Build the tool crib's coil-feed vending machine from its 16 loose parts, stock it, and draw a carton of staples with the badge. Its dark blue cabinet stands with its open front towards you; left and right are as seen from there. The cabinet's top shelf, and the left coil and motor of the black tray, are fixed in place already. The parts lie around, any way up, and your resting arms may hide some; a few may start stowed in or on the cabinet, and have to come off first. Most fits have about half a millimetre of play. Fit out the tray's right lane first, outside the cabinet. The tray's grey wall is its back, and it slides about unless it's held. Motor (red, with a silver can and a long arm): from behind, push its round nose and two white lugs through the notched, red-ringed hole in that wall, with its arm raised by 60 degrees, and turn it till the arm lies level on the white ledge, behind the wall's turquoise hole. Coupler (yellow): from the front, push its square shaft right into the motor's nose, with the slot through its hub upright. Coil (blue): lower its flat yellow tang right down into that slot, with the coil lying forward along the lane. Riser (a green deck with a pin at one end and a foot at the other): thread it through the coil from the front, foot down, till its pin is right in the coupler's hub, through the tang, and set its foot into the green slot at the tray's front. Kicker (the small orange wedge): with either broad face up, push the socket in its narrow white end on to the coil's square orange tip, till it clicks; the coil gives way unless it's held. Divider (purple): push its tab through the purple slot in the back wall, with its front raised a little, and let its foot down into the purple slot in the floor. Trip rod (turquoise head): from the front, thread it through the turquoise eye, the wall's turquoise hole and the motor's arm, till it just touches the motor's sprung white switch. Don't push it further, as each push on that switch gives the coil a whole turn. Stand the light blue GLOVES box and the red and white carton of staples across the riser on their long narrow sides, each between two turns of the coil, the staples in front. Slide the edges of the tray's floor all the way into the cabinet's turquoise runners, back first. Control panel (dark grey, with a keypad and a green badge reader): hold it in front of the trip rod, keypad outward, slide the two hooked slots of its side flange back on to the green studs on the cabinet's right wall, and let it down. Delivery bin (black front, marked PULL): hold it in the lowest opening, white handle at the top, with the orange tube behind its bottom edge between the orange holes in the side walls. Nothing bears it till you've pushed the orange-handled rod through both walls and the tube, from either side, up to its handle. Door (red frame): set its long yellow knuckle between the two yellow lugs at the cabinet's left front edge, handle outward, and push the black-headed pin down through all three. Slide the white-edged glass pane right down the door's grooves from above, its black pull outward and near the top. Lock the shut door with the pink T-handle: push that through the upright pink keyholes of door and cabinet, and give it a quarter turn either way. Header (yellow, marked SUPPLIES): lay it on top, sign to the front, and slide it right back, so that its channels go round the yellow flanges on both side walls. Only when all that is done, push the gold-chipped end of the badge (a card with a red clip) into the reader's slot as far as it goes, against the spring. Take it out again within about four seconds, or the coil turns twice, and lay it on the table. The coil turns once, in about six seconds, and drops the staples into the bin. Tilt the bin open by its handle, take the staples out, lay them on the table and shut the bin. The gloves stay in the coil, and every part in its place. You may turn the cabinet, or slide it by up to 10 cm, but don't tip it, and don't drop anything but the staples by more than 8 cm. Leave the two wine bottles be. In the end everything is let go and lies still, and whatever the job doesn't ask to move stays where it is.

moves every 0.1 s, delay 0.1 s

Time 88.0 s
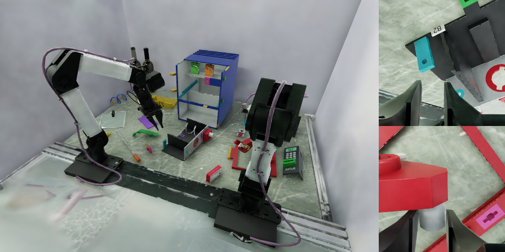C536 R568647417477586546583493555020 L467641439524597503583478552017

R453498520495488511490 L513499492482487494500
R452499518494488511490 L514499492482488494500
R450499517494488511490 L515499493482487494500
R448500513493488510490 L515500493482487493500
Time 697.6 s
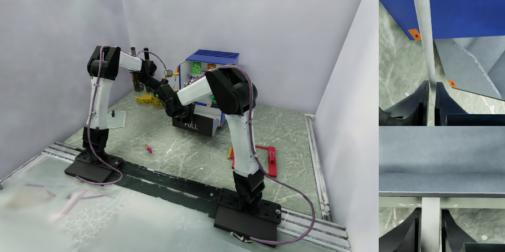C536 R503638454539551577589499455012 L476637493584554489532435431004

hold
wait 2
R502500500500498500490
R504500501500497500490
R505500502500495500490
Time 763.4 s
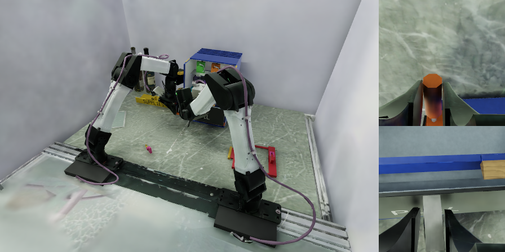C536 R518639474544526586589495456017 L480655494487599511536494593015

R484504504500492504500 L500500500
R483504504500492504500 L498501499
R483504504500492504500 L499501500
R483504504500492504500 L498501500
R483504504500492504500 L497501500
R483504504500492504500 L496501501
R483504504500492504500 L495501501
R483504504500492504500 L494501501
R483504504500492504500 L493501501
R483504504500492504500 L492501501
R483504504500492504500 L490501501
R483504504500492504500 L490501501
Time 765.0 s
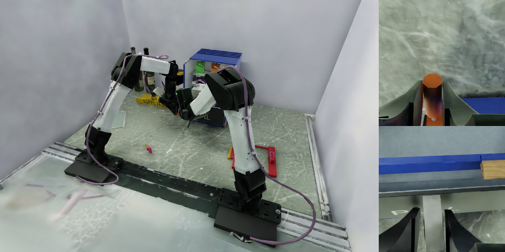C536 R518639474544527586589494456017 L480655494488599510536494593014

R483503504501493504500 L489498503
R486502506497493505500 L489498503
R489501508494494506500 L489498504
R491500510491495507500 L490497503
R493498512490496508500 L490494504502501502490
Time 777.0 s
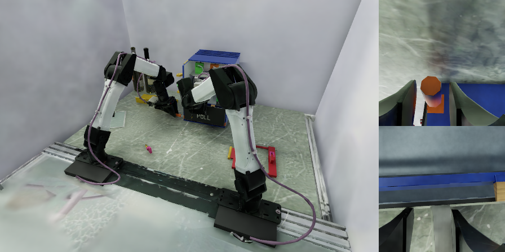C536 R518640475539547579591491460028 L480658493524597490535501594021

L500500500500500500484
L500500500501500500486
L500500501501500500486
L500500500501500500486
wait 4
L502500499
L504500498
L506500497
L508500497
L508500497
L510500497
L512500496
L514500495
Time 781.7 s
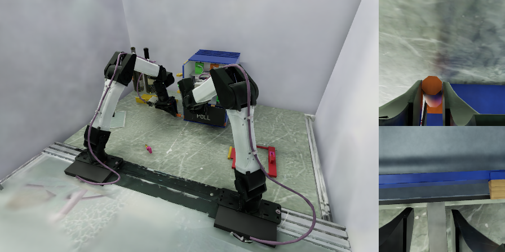C536 R519640475538547580592492461028 L480658493524597490534502594015

L506500498500500500490
L507500497510500496490
L507500498505500497490
L506499499495500502490
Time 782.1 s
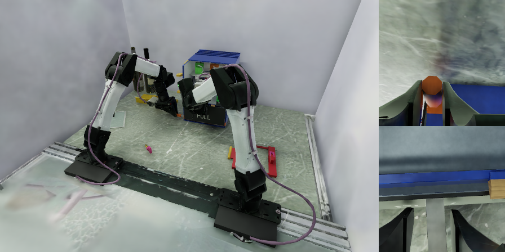C536 R519640475538547579592492461028 L480658492524596490533501594015

L506499499495501503490
L504499498500501501490
L504500499505500499490
L503500499505500499490
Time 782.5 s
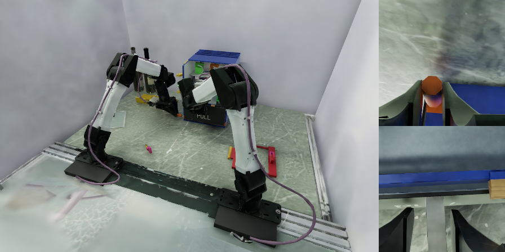C536 R519640475538547579592492461028 L481658492523596487534505594015

L503500499503500500490
L503500499
L503500499
L503500499
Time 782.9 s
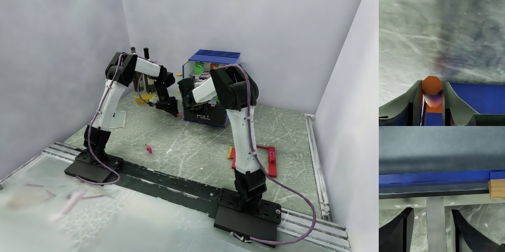C536 R519640475538547579592492461028 L481658492524596488534503594015

L503500499
L503500499
L503500499
L503500499
L503499499
L503497500
L503497500
L503498499
L503498499
L503497499
L503498499
L503498500
L502498500
L502498500
L501498500
L501498500
L501498500
L501498500
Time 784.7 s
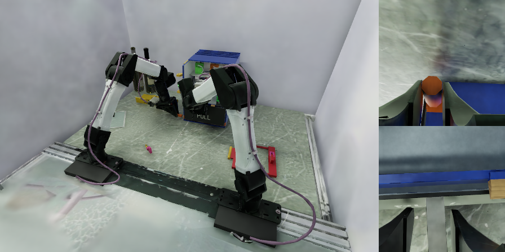C536 R519640475538547579592492461028 L482658492524596489533503594015

L500498501
L500498501
L499498501
L499498501
L500498501
L501498500
L503498500498500501490
L504498499495500502490
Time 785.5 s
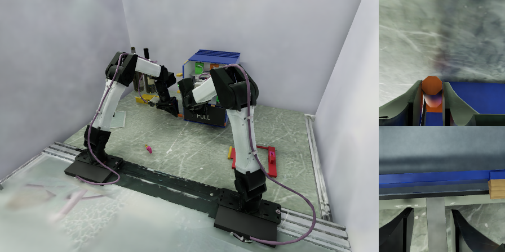C536 R519640475538547579592492461028 L482658492523597489534502594015

L505498499501500499490
L505498498506500496490
L505499499501500497490
L504498500494500500490
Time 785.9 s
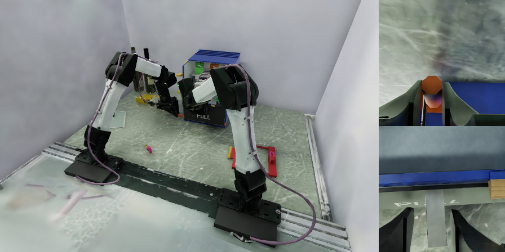C536 R519640475538547579592492461028 L483658492523597492533500594014

L504498500493501500490
L503499499497501498490
L503498499500500496490
L503499499500500496490
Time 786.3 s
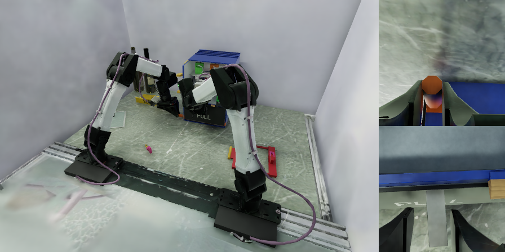C536 R519640475538547579592492461028 L483658492521597491533502594014

L503498500499500497490
L503498500498501497490
L503498499498501497490
L503498500498500497490
L503498500498500497490
L503498500
L503498499
L503498500
L503498500
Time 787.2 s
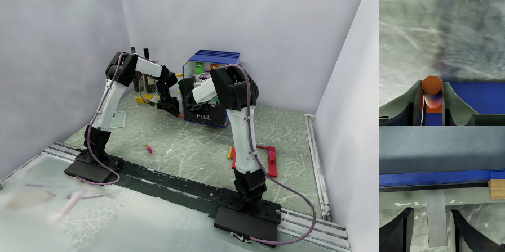C536 R519640475538547579592492461028 L483658492522597491533501594014

L502498500
L502499500
hold
hold
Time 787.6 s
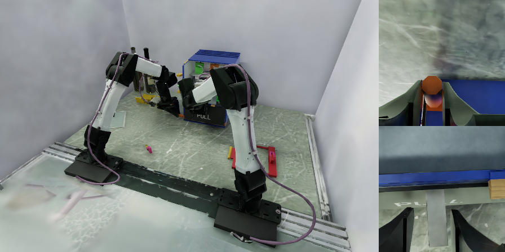C536 R519640475538547579592492461028 L484658491523597490533502594015

hold
hold
hold
hold
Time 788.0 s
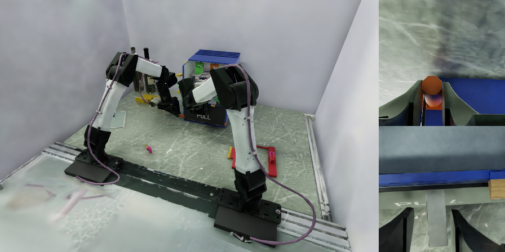C536 R519640475538547579592492461028 L484658491524596489533502594014

hold
L500499500
L501499499
L502500499
L502500499
L503501498
L504501498
L504501498
L504501498
L504501498
L504501498
L504501498
L504501498
L504501498
L503501498
L502501499
L502501499
L502501499500501500514
L502501499500501500514
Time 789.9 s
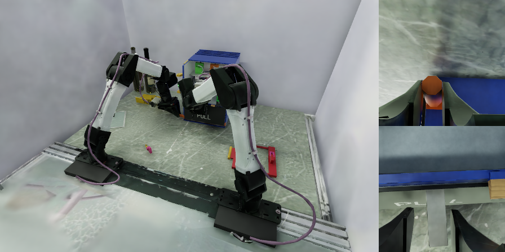C536 R519640475538547579592492461028 L484658491524596490533502594014

L502501499500501500513
L493504503
L484507508500497504500
L486506507500497504500
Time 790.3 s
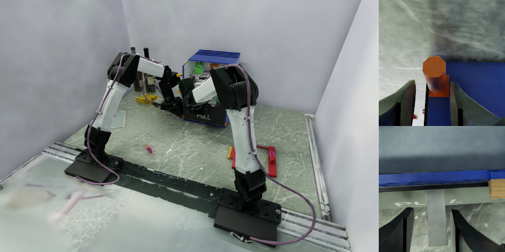C536 R519640475538547579592492461028 L489657489527595488536501593027

L486506506500497504500
L488506505500498504500
L491506502500499503500
L494505499
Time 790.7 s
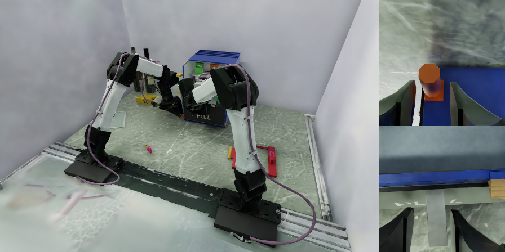C536 R519640475538547579592492461028 L487657491527596490534500594027

L497505497
L497504496
L498504496
L498503496
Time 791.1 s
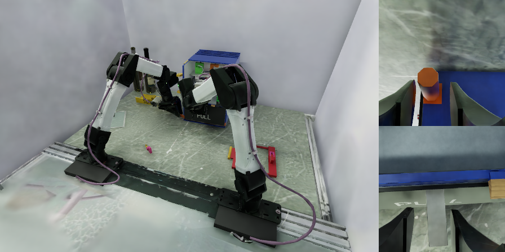C536 R519640475538547579592492461028 L486657491525596490534501594027

L499502498
hold
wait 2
R495493492 L496490501
R491486483 L492480502
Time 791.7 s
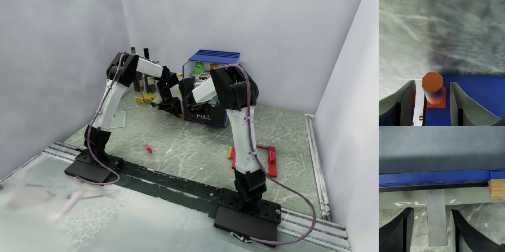C536 R519640475539547579592491461028 L486658490525596489534501594027

R489481474 L489470505
R486473468 L487459507
R493474464500501502500 L478461504506503501500
R503481461498502503500 L468468498509507504500
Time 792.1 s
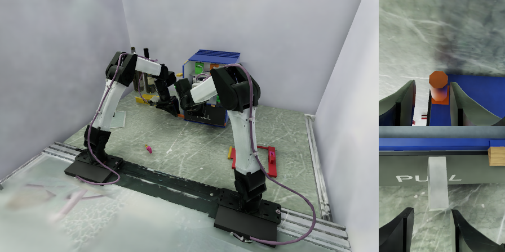C536 R515638468537549579592490463028 L482656491523596487534505594027

R510491464497503503500 L466473493511509505500
R516498462494503504500 L463478492512510506500
R516500460492501505500 L463482493513511506500
R517501457490500506500 L460486494514512507500
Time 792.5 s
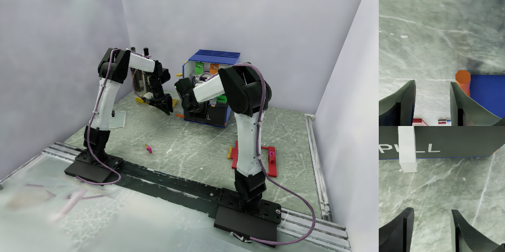C536 R519636457538554575592489462028 L471652487517598489541503591027

R512498468493500506500 L472485501514510504500
R513500469492500507514 L472484504515510504517
R518504468490500507514 L472485504516510504517
R525507460487500507511 L465487500516511506513
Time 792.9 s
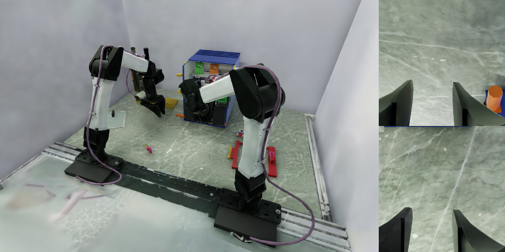C536 R523636447535561571592490463036 L461652483509599494549501587038

R520503469490500506500 L472486504515509504500
R519503469490499507500 L472486506516510504500
R520506469488498508500 L470488506517511505500
R526509462485498508500 L464490502517512506500
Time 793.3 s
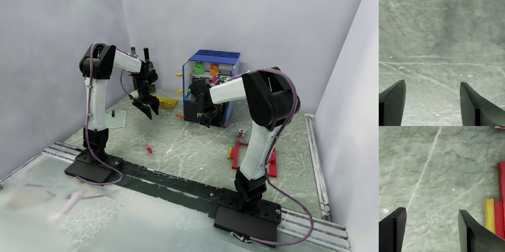C536 R530638437532569565593491463041 L451652480503600501557497582044

R520505470488498506500 L471487505515509505500
R519505470487496506500 L472486508516509505500
R521508470486495506500 L470488508517510506500
R529510465484496507500 L463491503517512507500
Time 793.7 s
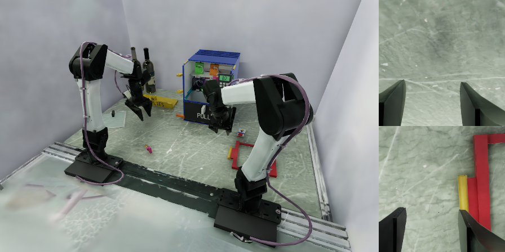C536 R538639429528578556593493463041 L441652477498600508565495576044

R523507471487496506500 L470489506515509506500
R521506472487494506500 L471488509516510506500
R521508472485493507500 L470490509517511507500
R528509469483493508500 L463492504517512508500
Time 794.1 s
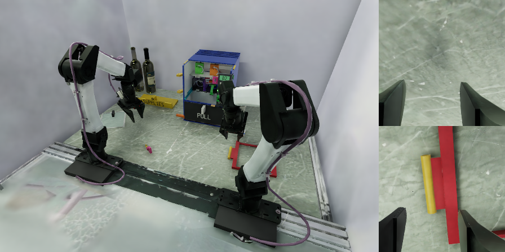C536 R548641421524585546593493463041 L431652474494598516572493569044

R523507474486494507500 L470490507515509507500
R521507475486493507500 L471488510516510507500
R522507477486492508500 L470490510517511508500
R529507475485492509500 L462492505517512509500
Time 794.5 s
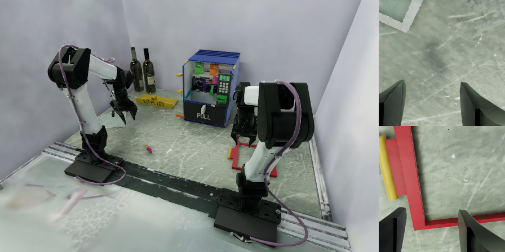C536 R558643414520592534593493464041 L422652471490596524578492562044

R524506481487493508500 L469489508516510507500
R524504487487492508500 L470488512517510507500
R527501493488491509500 L469489512517512508500
R535500495488492510500 L463492507517512509500
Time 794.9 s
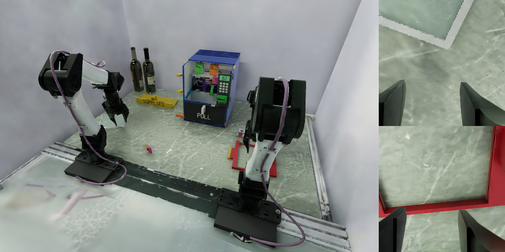C536 R568647406514597519594494465041 L412653468487593533584492554044

R528499495491494508500 L471489509515511508500
R527499500491493508500 L472488511516512508500
R529499506490492508500 L471488512517514508500
R537500511489493509500 L464490508517514508500
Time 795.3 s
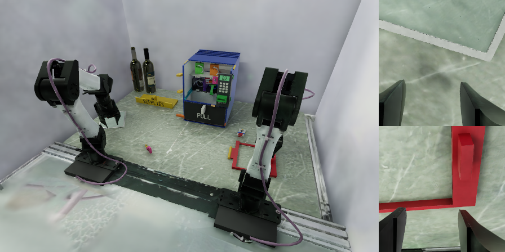C536 R579649405507599507594495467041 L401653464483590541588495547044

R529501507492495507500 L473488511516512507500
R513498502495495505500 L472486513517515508500
R500495499498495504500 L470487512517516509500
R497493501500496503500 L465488509518515509500
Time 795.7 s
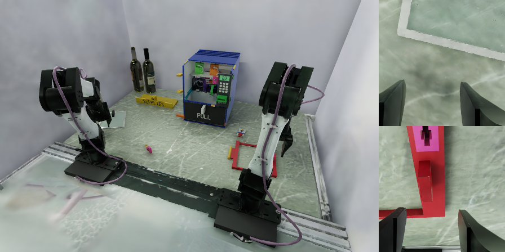C536 R588650406503600498595497469041 L391654461482585549592496540044

R498494503500498503500 L473486512516514509500
R499494504 L479484516516515509500
R499494504 L482484517515515508500
R499496504 L480485515515512508500
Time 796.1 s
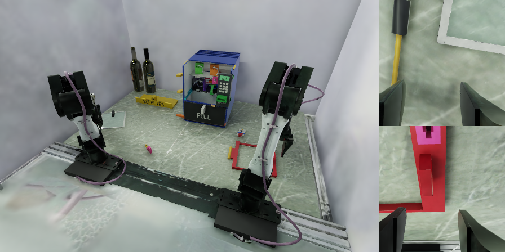C536 R588649406502600497596497471041 L383655459482581556595498533044

R497499501 L481485514514511508500
R497501500 L486484515513510507500
R498501500 L487484516513509507500
L488484515512508506500
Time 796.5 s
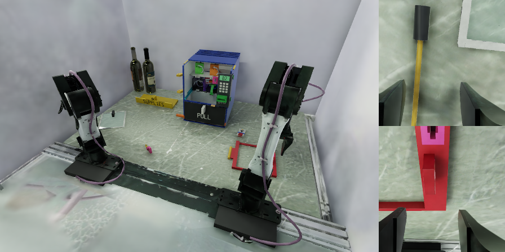C536 R587649407500600498596499471041 L378655458483578561596499527044

L488486514512508506500
L487486513511507506500
L489487513510507506500
L492487514509506505500
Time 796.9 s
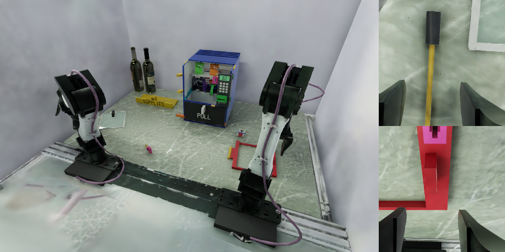C536 R587649407499600497596500471041 L375655458484575564597501524044

L494487514509505504500
L495487514508504504500
L495487513508503504500
L495488513508502504500
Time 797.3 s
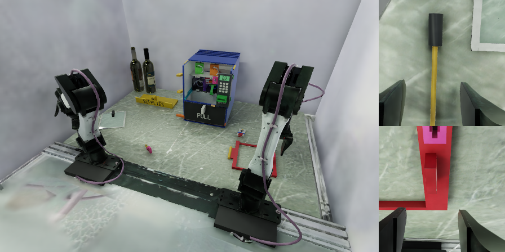C536 R587649407499600497596500471041 L375654458485574565598501521044

L496488513508502503500
L496489512507502503500
L497491509505501502500
L498493506504501502500
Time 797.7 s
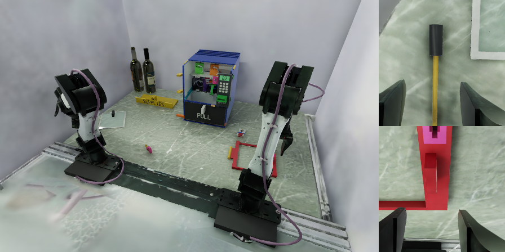C536 R587649407499600497596500471041 L374653460485571569598502519044

L499495503
L499497501
hold
L500502499
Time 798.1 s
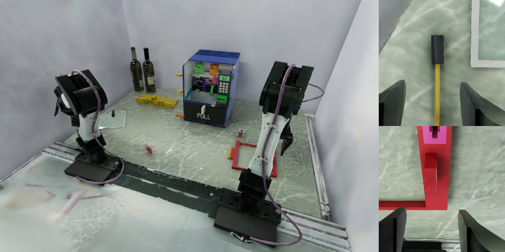C536 R587649407499600497596500471041 L374651461484568571598503519044

L500502498
L500502498
L500502498
L500502498
L500502499
L500502499
L501502499
L501502499
L501502499
hold
L500505508
L500508515501500500500
L498509519
L497502517503499502500
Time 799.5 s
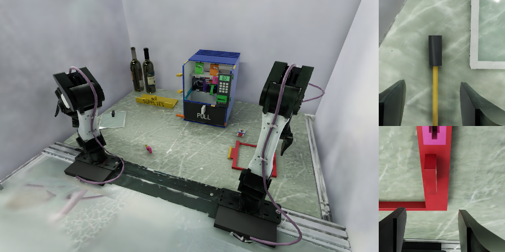C536 R587649407500600498596500471041 L374654462486570570598501518044

L493498516505498503500
L493498515504498503500
L494501514503498502500
L497501511502498501500
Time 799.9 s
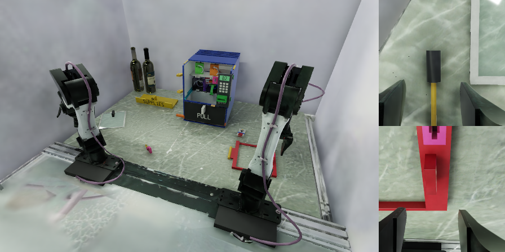C536 R587649407500600498596500471041 L374656466486569571598502517044

L496499511503498501500
L496499512503498501500
L496501512503498501500
L497501512
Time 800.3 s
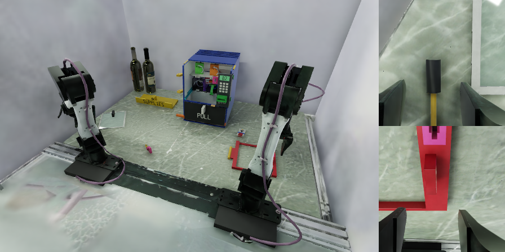C536 R587649407500600498596500471041 L373658468486569571598502518044

L496498510503498502500
L497496508502499502500
L498496506
L498496505
